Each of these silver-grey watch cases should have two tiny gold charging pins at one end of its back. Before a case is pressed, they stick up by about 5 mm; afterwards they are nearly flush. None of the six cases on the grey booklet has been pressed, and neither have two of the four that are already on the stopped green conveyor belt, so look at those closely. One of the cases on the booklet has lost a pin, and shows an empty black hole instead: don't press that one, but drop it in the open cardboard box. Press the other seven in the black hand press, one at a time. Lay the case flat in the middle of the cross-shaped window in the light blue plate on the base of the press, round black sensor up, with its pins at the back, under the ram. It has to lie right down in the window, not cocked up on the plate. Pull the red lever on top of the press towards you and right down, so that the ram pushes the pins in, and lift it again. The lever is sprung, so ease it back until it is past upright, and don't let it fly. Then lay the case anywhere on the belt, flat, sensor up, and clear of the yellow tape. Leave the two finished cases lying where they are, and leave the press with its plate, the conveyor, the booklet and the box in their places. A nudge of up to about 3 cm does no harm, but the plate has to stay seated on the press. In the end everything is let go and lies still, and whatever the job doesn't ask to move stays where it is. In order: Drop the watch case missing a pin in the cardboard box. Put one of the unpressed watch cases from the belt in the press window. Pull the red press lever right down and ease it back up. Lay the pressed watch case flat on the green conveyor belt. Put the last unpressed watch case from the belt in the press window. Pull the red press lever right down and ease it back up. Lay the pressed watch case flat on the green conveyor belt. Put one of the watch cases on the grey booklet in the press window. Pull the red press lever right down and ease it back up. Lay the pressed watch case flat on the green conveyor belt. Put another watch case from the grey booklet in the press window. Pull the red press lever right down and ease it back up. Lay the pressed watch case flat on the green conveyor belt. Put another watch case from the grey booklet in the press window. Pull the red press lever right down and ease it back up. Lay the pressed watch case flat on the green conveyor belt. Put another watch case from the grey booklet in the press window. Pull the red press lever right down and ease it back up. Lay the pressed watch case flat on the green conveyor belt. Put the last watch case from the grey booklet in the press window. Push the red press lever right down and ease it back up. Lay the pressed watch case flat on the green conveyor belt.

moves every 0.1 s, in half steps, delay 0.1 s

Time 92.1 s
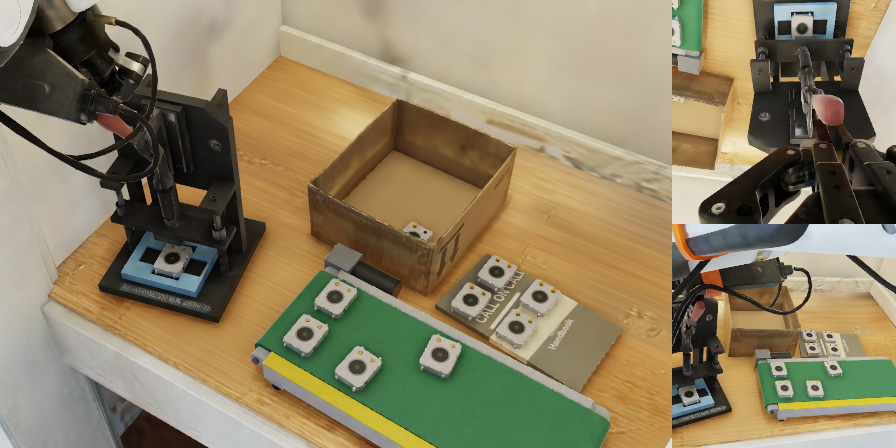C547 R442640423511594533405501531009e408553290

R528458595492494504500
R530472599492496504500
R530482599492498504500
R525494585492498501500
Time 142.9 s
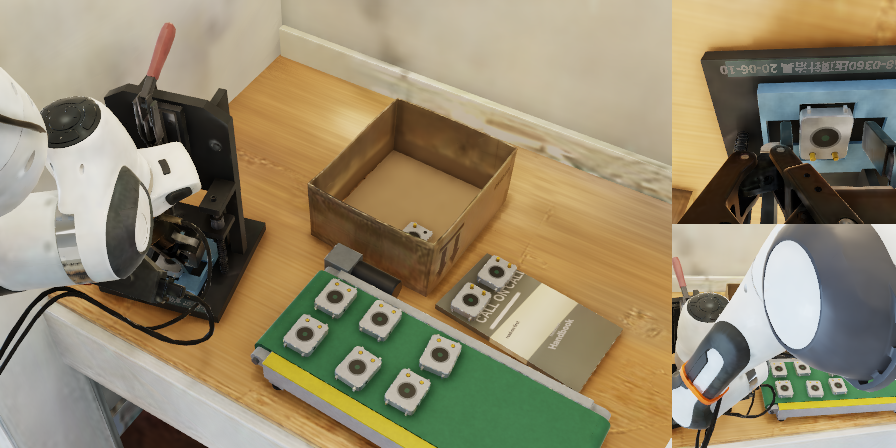C547 R444714429510595529405500532055e424575329

R480390437499494502460
R476358426496494502460
R484330429494494501460
R490314437493496500466
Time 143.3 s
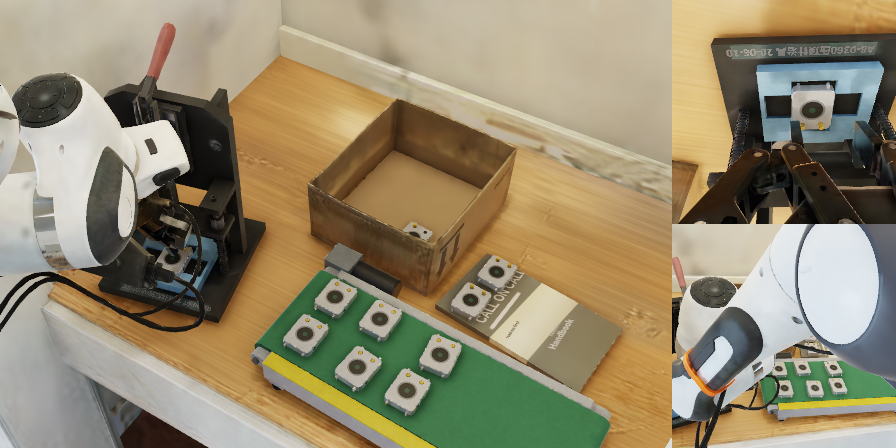C547 R442700427509594532405499531038e422568320

R491310450493496500475
R490314457493496502485
R493322477493494502495
R498328496493494502500
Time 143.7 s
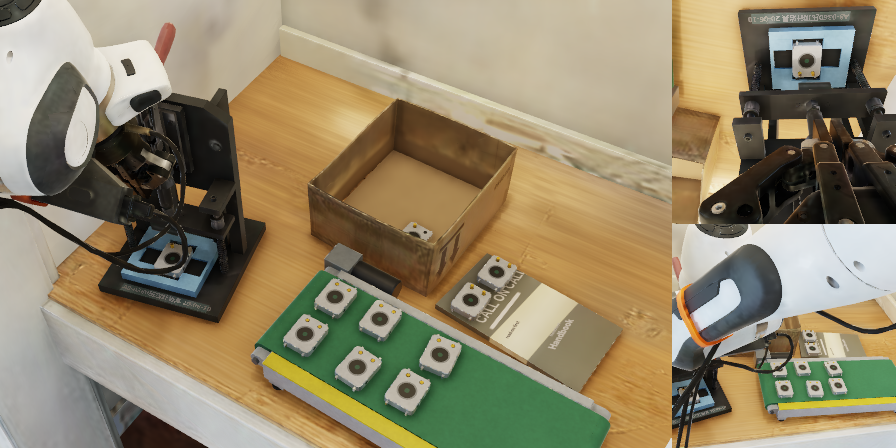C547 R442672424511594532405500531008e416557303

R506340532493494502500
R512350560494494505500
R519368587494494508500
R523382608494494508500
